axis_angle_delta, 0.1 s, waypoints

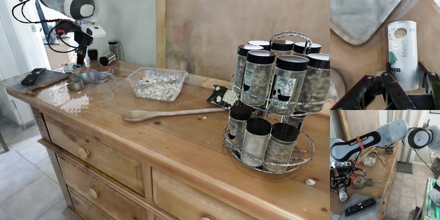R 623 422 24, -24 28 -93, 49 86 13, 41. Camera 271 -577 340, 57 66 -49, 75 -66 -2

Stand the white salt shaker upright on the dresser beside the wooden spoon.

position: -0.2 -0.4 0.0; rotation: -0.69 0.60 0.40 0.8; gripper: 0.1
